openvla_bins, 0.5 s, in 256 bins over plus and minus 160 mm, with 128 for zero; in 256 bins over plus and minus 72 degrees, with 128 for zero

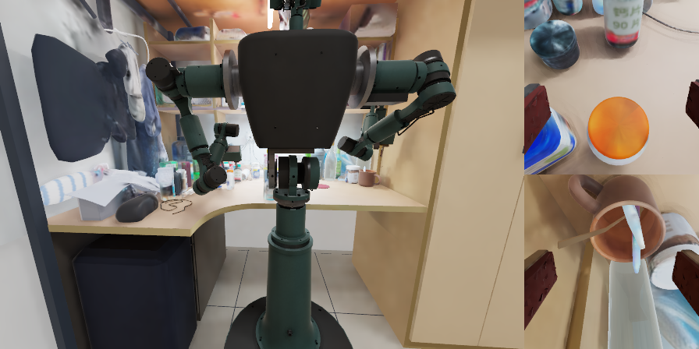R 611 -111 1080, 16 83 54, -92 -8 39, 61. L -178 -49 1086, 5 54 84, 100 0 -6, 65. Camera 304, 0 -98 -20

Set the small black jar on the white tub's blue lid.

128 128 128 128 128 128 177 128 116 136 129 128 128 222
